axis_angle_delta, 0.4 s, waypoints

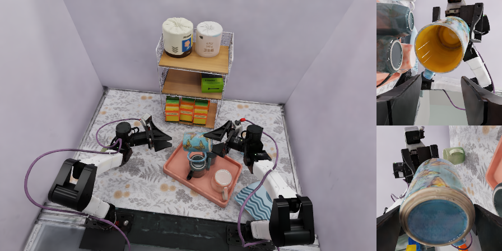R 321 -90 228, 41 88 -24, -10 -22 -97, 85. L 309 80 215, 35 -93 -6, 2 -5 100, 52. Camera -115 -27 968, 56 4 -83, 10 -99 3

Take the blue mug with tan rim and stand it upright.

right position: -1.1 1.8 3.6; rotation: 0.92 -0.36 0.17 13.8; gripper: 6.7
left position: 0.2 -0.7 1.1; rotation: -0.91 -0.08 0.40 3.1; gripper: 5.2
